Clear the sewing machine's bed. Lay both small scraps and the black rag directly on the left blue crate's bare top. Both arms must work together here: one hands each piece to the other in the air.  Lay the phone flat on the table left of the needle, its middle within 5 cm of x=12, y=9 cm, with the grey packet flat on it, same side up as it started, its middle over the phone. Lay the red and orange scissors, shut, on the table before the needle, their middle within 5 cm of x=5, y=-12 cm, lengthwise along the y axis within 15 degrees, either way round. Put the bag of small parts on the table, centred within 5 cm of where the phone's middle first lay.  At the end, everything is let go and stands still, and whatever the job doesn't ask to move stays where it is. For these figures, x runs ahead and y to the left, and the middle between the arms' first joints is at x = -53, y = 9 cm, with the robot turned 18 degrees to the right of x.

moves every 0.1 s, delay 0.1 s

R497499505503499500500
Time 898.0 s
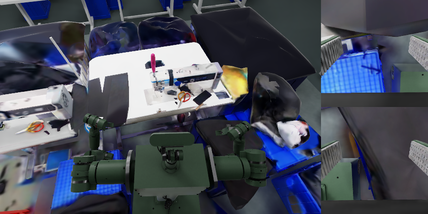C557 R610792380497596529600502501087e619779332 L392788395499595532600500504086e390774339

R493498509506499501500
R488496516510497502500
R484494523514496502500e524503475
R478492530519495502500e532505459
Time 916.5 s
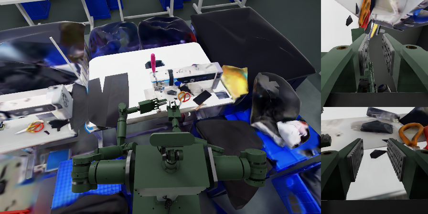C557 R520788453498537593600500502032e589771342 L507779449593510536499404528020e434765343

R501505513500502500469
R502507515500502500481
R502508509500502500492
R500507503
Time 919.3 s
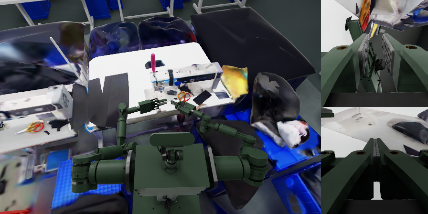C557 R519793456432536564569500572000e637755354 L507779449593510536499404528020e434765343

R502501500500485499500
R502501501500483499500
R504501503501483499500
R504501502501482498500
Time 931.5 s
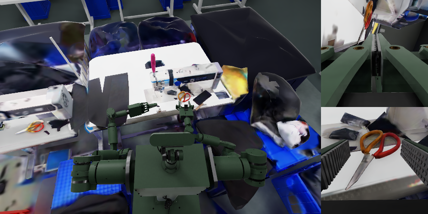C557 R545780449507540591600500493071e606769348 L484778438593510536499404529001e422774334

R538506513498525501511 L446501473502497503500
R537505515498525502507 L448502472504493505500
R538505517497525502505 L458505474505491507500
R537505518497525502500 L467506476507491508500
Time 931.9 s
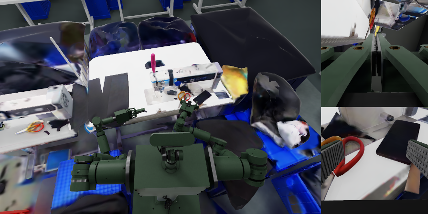C557 R563783455541544580589501454082e591764352 L462777426589514543503403525001e416780324

R534505515498522501500 L479505483505493505500
R529503513498519501500 L489504490503496504500
R519502509499513501500 L491503492503496504500
R510499505500507500500 L490503492503496503500
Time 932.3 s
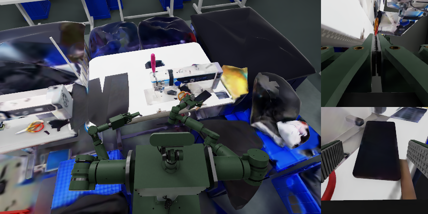C557 R576785461562548562570501429082e579752358 L453779420583518552509402518001e418783312

R504500502500503500500 L483508484504493506500
L475512477505489509500e520500462
L471523469502488510500
L469533464500488510500
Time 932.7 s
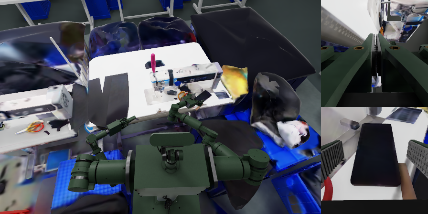C557 R578785462565548559567500426082e576749359 L444783412574523564518403514001e424783299

L471541463496489509500
L475546463492491507500
L474544465493492507500
L473544466493492507500
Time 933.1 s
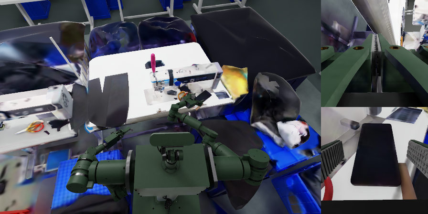C557 R578785462565548559567501426082e576749359 L432800396559536572527407524001e432779280

L470544468493493506500
L466543469494494505500e490493470
L462540473496495505500e480497474
L459540474496496505500
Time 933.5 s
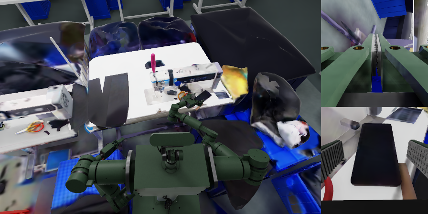C557 R578785462565548559567501426082e575749359 L418819383547547574532412535001e431776267

L457537478497497504500
L454536481498498503500
L452534483498499503507
L450532485498499503500
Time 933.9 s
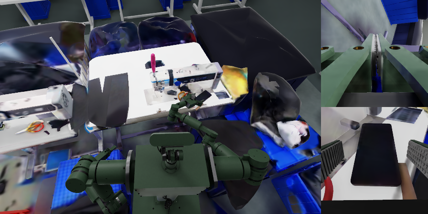C557 R578785462565548559567501426082e575749359 L399835373542552574535415540001e419776261

L450531486499499503500
L450531486
L450531486499500502500
L450531486499499503500e465504514
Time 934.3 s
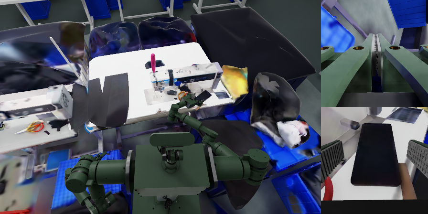C557 R578785462565548559567501426082e575749359 L377850366539555574537417542001e402778262

L456527488499499503500e470503515
L460524491
L472516494
L483509496500500502500
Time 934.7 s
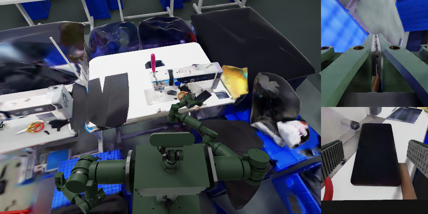C557 R578785462565548559567501426082e575749359 L359861360537557573539419544001e389779267

L492505498
hold
hold
hold
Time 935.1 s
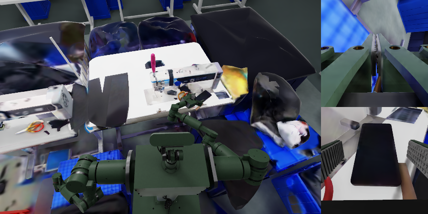C557 R578785462565548559567501426082e576749360 L356863359536558573540420544001e385779269

R504502503 L499505500500500500490
R508504506 L498510500
R511506509500502500500 L497516500
R513507511 L496521500
R514506511500501500500 L496522500
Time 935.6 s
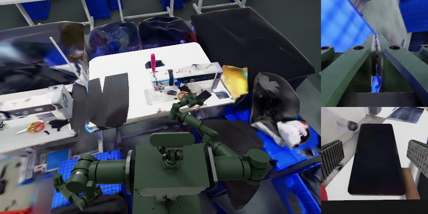C557 R581788466565548558566501425082e576748360 L355869359536558573540420544001e383779272

R515507510500502500500 L496522501
R511508508 L496517501
R507509506 L497512501
R504509502 L499506500500500500521
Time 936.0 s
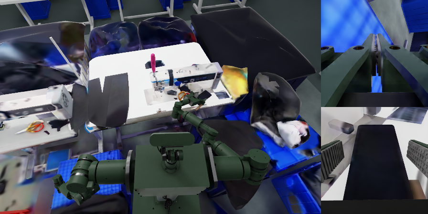C557 R587791470566548557565501424082e575746361 L353877359536558573540420544001e377779278

R501508500 L500501500500500500521
R500507500 L496497500500500500518
R500506500 L492494499500500500505
R500504500499500500460 L487490497
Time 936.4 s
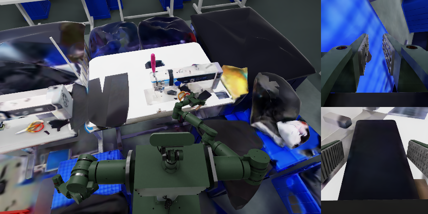C557 R587794470567548557565501424082e574746361 L352877359536558573541420544020e376779279

R500501500499500500460 L484487496
R500501500500500500460 L484481495
R500501499500500500460 L486475495
R500501499500500500460 L491472496
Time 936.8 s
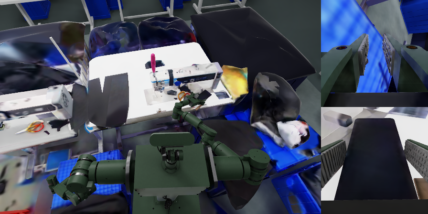C557 R587795470567548557565501424076e573746361 L346870357536558573540420544020e373777276

L494472495
L496480496
L498489498
R500497499 L499494499
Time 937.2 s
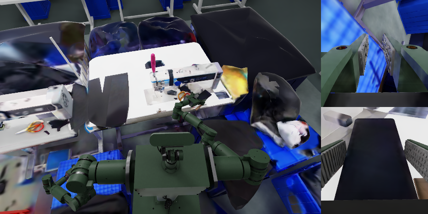C557 R587795470567548557565501424076e574746361 L343860356536558573541420543020e375776270

R500494499
R501494494
R502495489
R502497489
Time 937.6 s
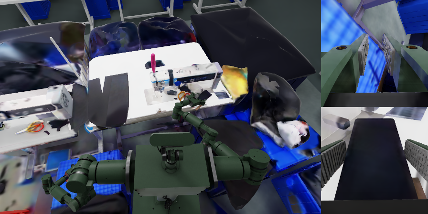C557 R587793468567548557565501424076e576748361 L343859356536558573541420544020e375775270

R501497491
R501499495
hold
hold
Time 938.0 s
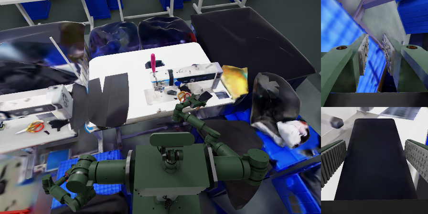C557 R588792465567548557565501424076e580751360 L343859356536558573541420544020e375775270

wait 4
R497495496
R494490492
R485487486500496500490
R476484480500492500490
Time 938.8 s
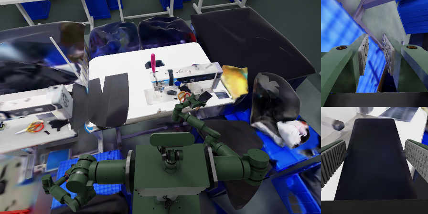C557 R585789462566548558566500425076e581753359 L343859356536558573541420544020e375775270

R467488478500486500490
R460492478500480500490
R455495478500478500490
R452497478500478500490
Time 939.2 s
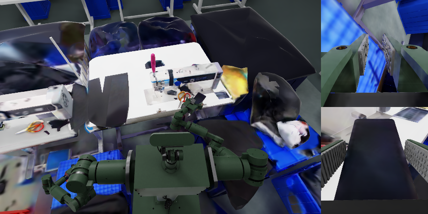C557 R570783453550548572582500443076e588762354 L343859356536558573541420544020e375775270

R450498480500479500490
R446499481500478500490
R444500482500477500490
R444501483500478500490
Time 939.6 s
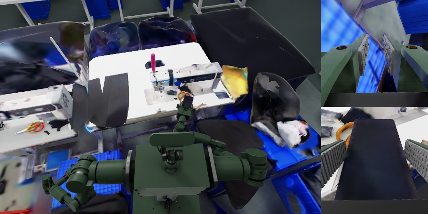C557 R544782443519548586598500478076e593768348 L343859356536558573541420544020e375775270

R443501483500478500490
R443500483500477500490
R443500483500477500490
R442500483500477500490
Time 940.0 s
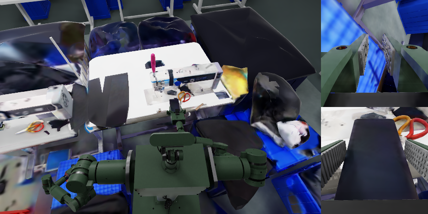C557 R521782436492548588600500510076e596770346 L343859356536558573541420544020e375775270

R443501484499478500490
R444501486500479500490
R446501494500482500490e494494507
R446502501500484500490
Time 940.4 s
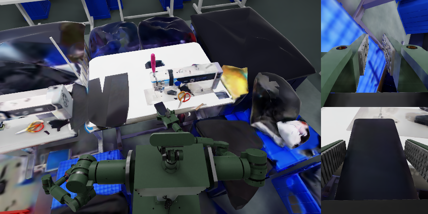C557 R495783429463548580591500542076e597768349 L343859356536558573541420544020e375775270

R450503511500487500490
R453505518500490500490
R458505525500494500490
R462506530500497500490
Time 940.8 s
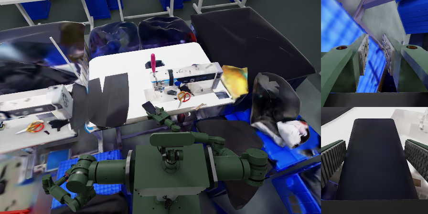C557 R474785434449548571582501558076e589762354 L343859356536558573541420544020e375775270

R464505530501497500490
R466507532
R475510525500499499490
R481510515
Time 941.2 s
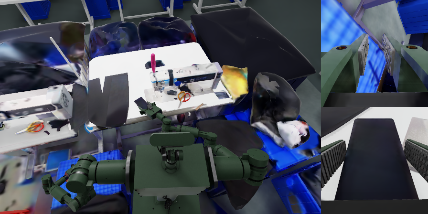C557 R458788447446548570579500561076e575753356 L343859356536558573541420544020e375775270

R490511508
R499510502
R500509500
R500509500
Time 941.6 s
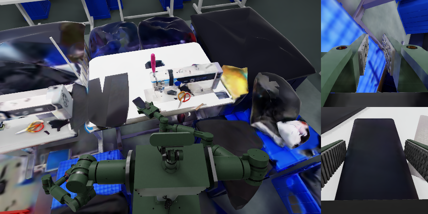C557 R455793450446548569579500561076e569750355 L343859356536558573541420544020e375775270

R500505500500500500514
R499501499500500500510
R500501499500500500509
R500501500500499500507
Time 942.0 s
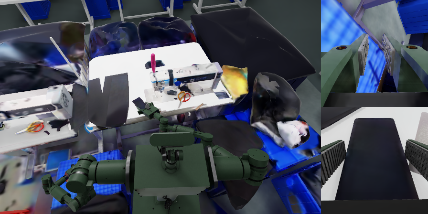C557 R454794450446548569579500561080e568750354 L343859356536558573541420544020e375775270

hold
hold
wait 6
R501494498
R502488497
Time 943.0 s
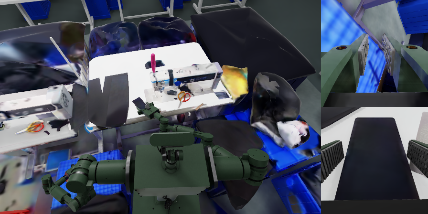C557 R454794450446548569578500562083e569750354 L343859356536558573540420544020e375775270

R509479495
R517472493
R536480492501500502484
R552491490503500503484
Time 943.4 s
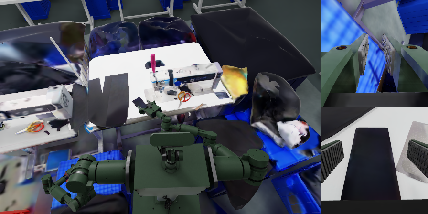C557 R461785447445547569578500562082e578752357 L343859356536558573540420544020e375775270

R558497491503500503474
R558498492502499502488
R559499498501499501482
R557499503501499501488e551511486
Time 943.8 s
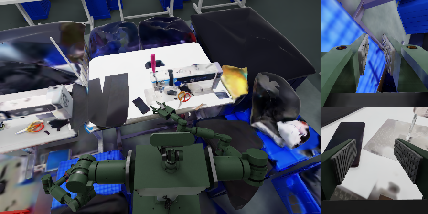C557 R485783443443543570577500563051e604762356 L343859356536558573540420544020e375775270

R557500509501499500483e548506487
R556501513499499500492
R554501518499499500486
R552501522499499499493
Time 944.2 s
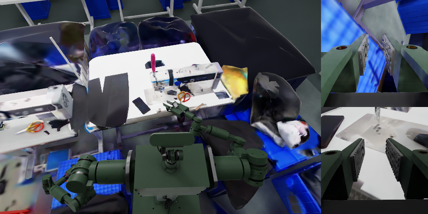C557 R509783448441542568576500565029e625762353 L343859356536558573540420544020e375775270

R552502524499499498488
R550501525499498498493
R552502525498499498488
R551501524498499499494e531469503
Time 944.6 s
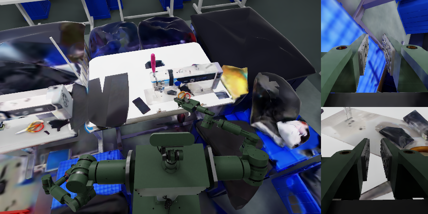C557 R530784458439545565573500568014e642751355 L343859356536558573540420544020e375775270

R546500522499499499494
R541500521499499499500
R529500515499499499493
R520499510
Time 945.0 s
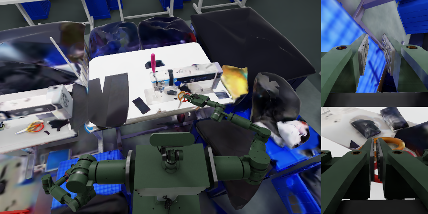C557 R547785467438548563572500570001e652738357 L343859356536558573540420544020e375775270

R508500504e505484504
R502499501e503489503
hold
hold
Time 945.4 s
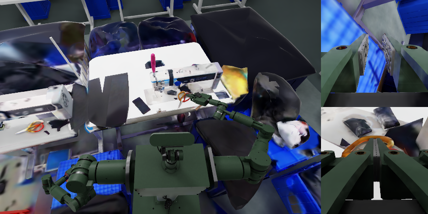C557 R551785468439548563572500570000e654733358 L343859356536558573540420544020e375775270

hold
R497500504
R493501508
R488503512
R485503516500501500500
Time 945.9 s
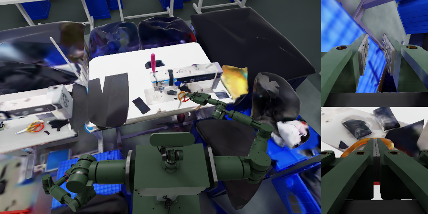C557 R549785471439548563572500569000e652732360 L343859356536558573540420544020e375775270

R484503516
R483504516e480493516
R489507511e486494511
R495510506
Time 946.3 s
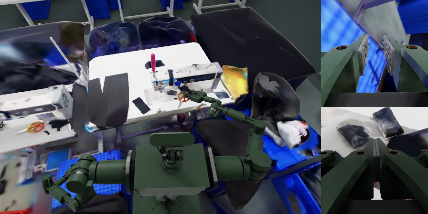C557 R543787477439548564573500569000e644732365 L343859356536558573540420544020e375775270

R498510502
R499508500
R500506499
R500505500
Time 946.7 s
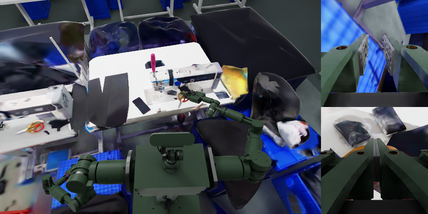C557 R542790478440548564573500569000e642732366 L343859356536558573540420544020e375775270

R500503500
hold
hold
hold
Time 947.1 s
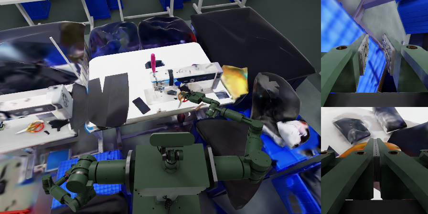C557 R542792478440548564573500569000e642734366 L343859356536558573540420544020e375775270

R502500499500503500500
R505501498500506500500
R508502495500508501500
R511502494500510501500
R511502493499511500500
